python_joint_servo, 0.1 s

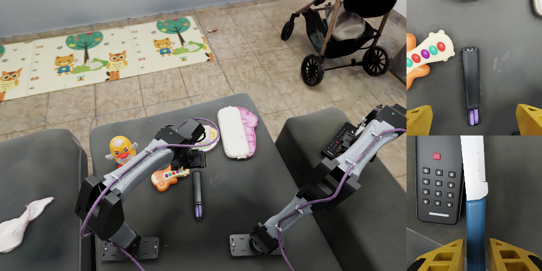R joints -52 114 123 -90 -1 -14, 247 -542 230, 11 -11 -99, -61 -79 2, 17. L joints -39 93 79 -62 3 -40, 260 8 160, 15 -19 -97, -1 -98 19, 71. Camera -109 -17 935, 54 -3 -84, -3 -100 1
right.servo_j([-0.911, 1.997, 2.144, -1.565, -0.020, -0.251])
right.gripper.move(0.017)
left.servo_j([-0.683, 1.618, 1.371, -1.082, 0.051, -0.695])
left.gripper.move(0.071)

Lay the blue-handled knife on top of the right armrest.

right.servo_j([-1.010, 1.949, 2.089, -1.522, -0.072, -0.372])
right.gripper.move(0.000)
left.servo_j([-0.734, 1.674, 1.305, -1.062, -0.020, -0.757])
left.gripper.move(0.070)
